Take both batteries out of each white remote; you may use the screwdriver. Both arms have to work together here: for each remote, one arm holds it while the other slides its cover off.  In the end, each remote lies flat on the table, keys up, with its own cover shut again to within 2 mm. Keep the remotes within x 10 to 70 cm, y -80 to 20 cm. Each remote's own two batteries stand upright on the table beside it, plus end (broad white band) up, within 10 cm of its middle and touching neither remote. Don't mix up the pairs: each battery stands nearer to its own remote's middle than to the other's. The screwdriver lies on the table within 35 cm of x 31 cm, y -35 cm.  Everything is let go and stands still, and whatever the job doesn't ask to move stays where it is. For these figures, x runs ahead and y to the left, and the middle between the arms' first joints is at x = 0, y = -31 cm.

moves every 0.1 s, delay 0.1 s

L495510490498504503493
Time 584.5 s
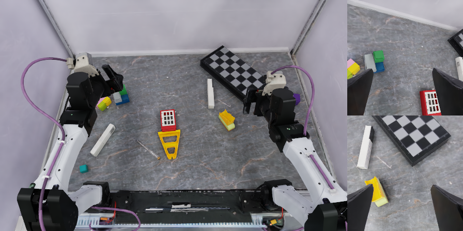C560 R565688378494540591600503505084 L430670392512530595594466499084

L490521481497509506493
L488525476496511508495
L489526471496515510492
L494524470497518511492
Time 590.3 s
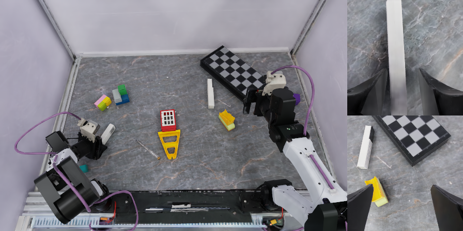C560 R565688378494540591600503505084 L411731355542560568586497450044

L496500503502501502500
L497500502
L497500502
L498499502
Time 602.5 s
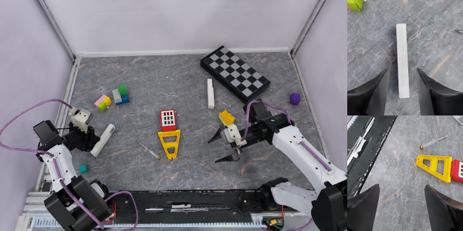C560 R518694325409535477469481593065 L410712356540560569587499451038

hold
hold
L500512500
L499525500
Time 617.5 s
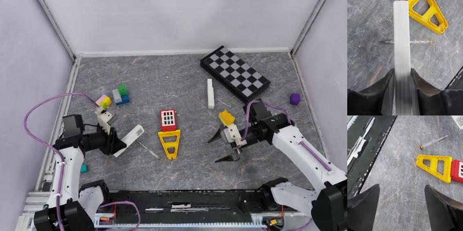C560 R518694325409535477469481593065 L442709345570558542567467434020

L554493481481512478500
L552493482480511478500
L551494481479511479500
L551496480477511479500
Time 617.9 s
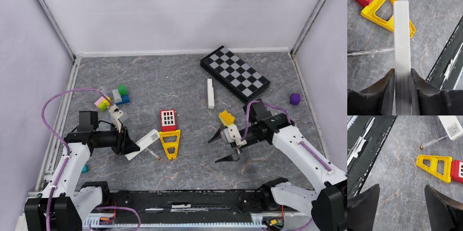C560 R518694325409535477469481593065 L456708340582552524553447433020

L550496479476511480500
L550495479476511481500
L549494480476511482500
L549493480476511482500
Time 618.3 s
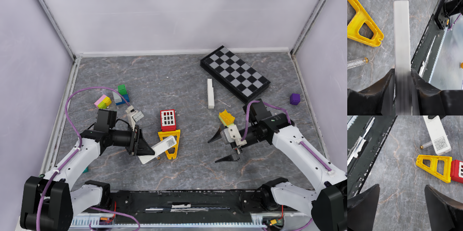C560 R518694325409535477469481593065 L471708335590542504537427442020

L549492480476511483500
L534492485483508486500
L531490487485508487500
L528489488486507488500
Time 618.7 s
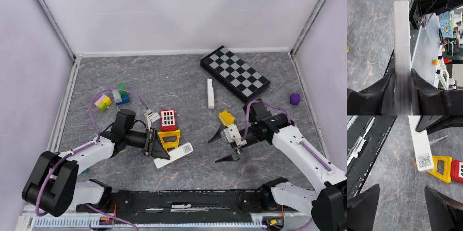C560 R518694325409535477469481593065 L485708330594531489524413457020

L529493485485508490500
L520495484489508492500
L515494487491506493500
L512494489493506493500
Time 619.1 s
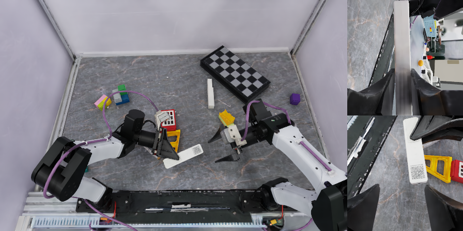C560 R518694325409535477469481593065 L493707328596523481516407467020

L512498486492506494500
L511500486492506495500
L508499487493505496500
L507498488494505496500
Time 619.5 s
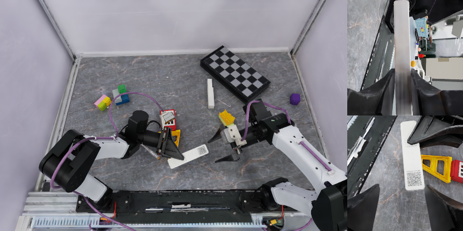C560 R518694325409535477469481593065 L498706327596517478511404473020

L507499488495505496500
L507501488495506497500
L505501488496505497500
L502500490497504498500
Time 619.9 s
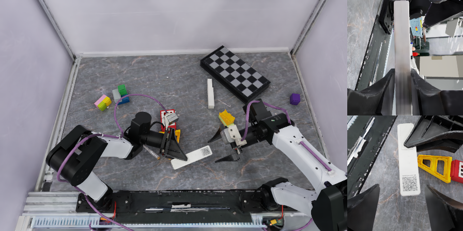C560 R518694325409535477469481593065 L501706326596514475509403478020

L500499492499504498500
L498501492500503498500
L498502492500503498500
L498502493500503498500
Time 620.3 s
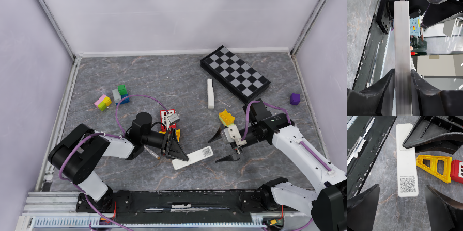C560 R518694325409535477469481593065 L502705325596512474507402479020

L498503492499503499500
L497504493
L498502496
L499502498
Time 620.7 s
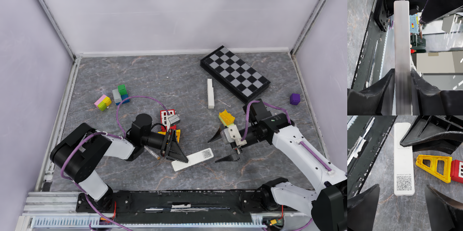C560 R518694325409535477469481593065 L501705324595511472505402479020

hold
hold
hold
hold
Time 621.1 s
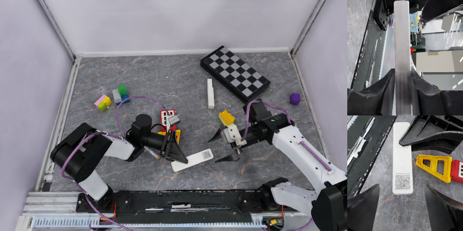C560 R518694325409535477469481593065 L501706323595511471505402479020

hold
R497507500
R494514501
R492519501
R491518504501500500500
R492514507
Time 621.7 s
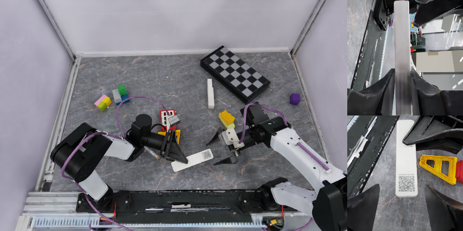C560 R517698324410535475467482593065 L501706323595511471505402479020

R494509508
R495509507502501500500
R496509506
R496511505
